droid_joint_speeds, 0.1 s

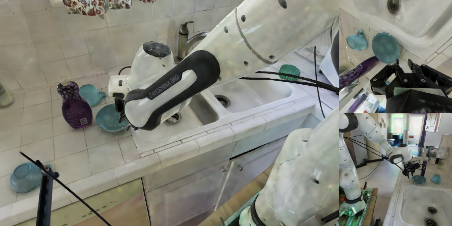R joints 27 -8 -4 -148 12 162 -93, 489 208 86, 33 22 -92, -90 -22 -37, 37. Camera -20 378 659, 58 -41 -71, -58 -81 0

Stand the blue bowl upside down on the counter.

[-0.07, -0.02, -0.02, -0.09, -0.19, 0.11, -0.02, 0.58]
